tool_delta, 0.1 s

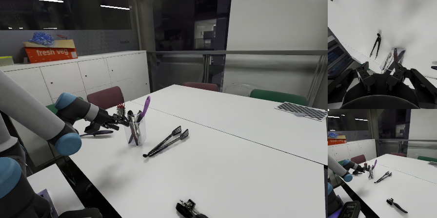R -236 397 686, 62 69 39, -78 46 43, 83. Camera 587, -3 41 91, 100 6 0

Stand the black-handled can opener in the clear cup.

R574429532488527463502
